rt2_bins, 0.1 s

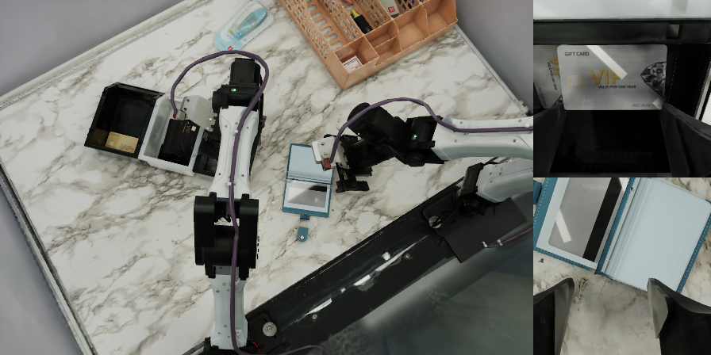R 205 -83 37, 21 66 -72, 95 -32 -1, 69. L 374 65 52, 22 21 -95, 70 -72 0, 84. Camera 49 195 1062, 22 -14 -97, -53 -85 0

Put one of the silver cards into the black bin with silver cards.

0 128 128 128 127 127 129 52 128 128 128 128 128 128 26
